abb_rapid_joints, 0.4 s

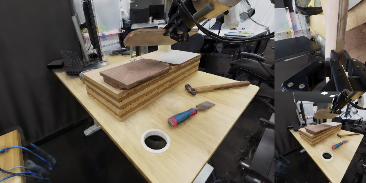R joints 2 -24 20 -154 -97 152 39, 497 129 304, 85 -26 -45, -41 20 -89, 15. Camera 164 513 357, 70 -51 -50, -61 -79 -4
MoveAbsJ [2.4,-24.4,20.1,-154.0,-97.3,151.7,38.6], vmax, fine, tool0;
g_MoveTo 15.0;

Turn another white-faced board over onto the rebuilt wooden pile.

MoveAbsJ [5.3,-18.9,29.7,-162.6,-132.0,131.8,74.4], vmax, fine, tool0;
g_MoveTo 0.2;
